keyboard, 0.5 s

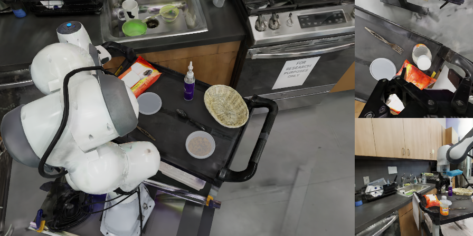R -303 897 631, 1 100 1, -100 1 8, 88. Camera 1078, 0 86 51, 100 0 0

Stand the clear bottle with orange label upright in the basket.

> f33 s2
